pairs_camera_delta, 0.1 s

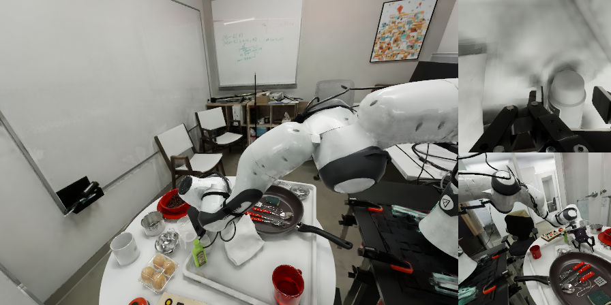R -8 304 856, 42 58 70, -50 -50 71, 57. Camera 681, -9 -89 -45

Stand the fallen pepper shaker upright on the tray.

position x=+1 y=-2 z=-1 grip=-41
